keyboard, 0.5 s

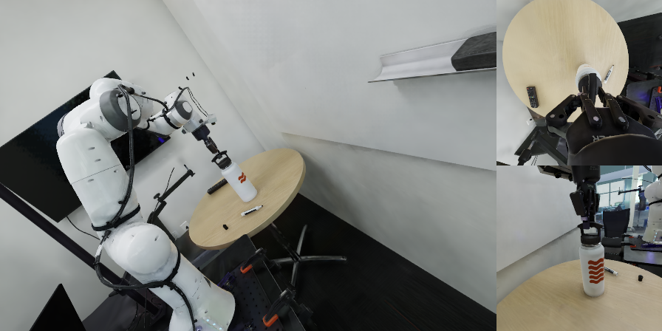R -376 316 1071, 1 100 1, 20 0 -98, 32. Camera 598, -24 37 90, 84 55 0

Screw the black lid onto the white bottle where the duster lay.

> x1
